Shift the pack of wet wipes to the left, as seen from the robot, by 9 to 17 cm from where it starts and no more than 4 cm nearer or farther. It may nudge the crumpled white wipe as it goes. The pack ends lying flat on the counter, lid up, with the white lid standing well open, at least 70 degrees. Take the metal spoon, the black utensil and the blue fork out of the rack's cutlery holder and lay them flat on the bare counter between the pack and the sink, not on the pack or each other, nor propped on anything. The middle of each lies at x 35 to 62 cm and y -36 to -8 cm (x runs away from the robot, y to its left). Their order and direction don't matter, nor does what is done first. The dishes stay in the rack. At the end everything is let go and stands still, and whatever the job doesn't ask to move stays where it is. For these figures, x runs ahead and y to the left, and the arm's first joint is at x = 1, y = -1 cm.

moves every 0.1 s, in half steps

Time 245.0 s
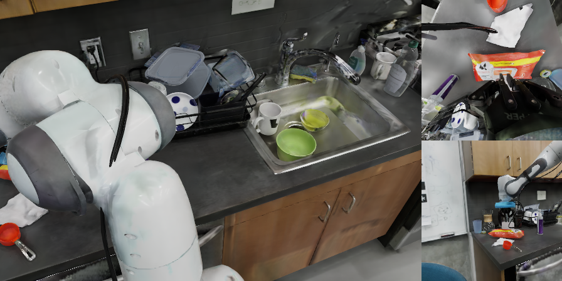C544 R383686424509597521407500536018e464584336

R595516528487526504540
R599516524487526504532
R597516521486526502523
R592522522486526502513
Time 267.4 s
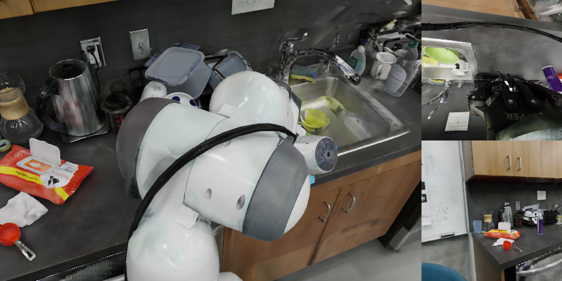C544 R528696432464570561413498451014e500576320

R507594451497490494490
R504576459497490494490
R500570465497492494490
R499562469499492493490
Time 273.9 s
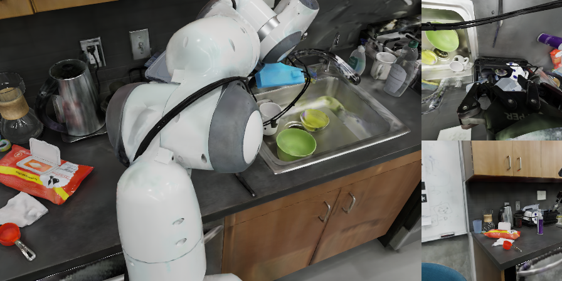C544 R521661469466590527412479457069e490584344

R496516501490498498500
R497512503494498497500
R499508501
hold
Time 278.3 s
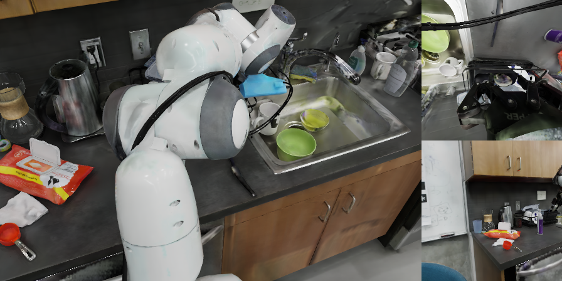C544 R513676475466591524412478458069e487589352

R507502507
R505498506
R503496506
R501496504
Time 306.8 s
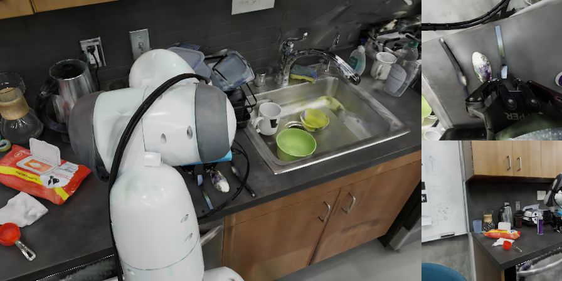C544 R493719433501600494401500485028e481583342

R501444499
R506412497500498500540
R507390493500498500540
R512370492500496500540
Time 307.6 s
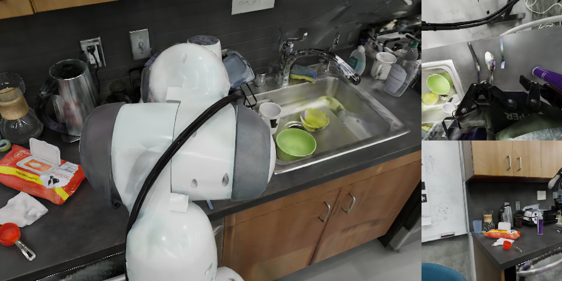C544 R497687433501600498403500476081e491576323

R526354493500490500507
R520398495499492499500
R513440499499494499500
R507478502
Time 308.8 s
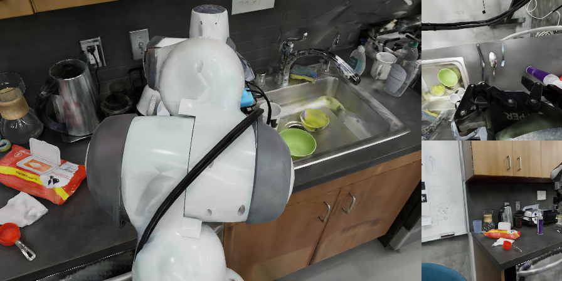C544 R500672432501600498404501472085e495575317

hold
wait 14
R500502497
R500504497
R500504497
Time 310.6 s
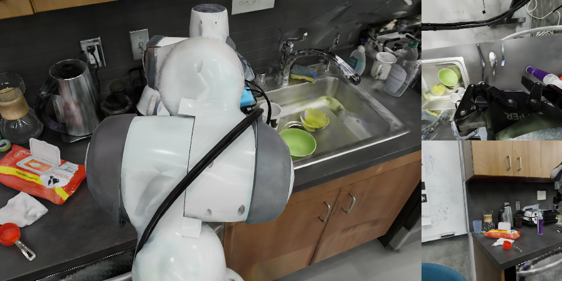C544 R500671432501600498404501472085e495575317

hold
hold
hold
hold
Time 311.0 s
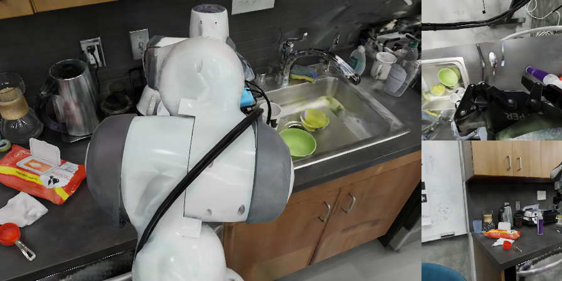C544 R500671432501600498404501472085e495575317

done
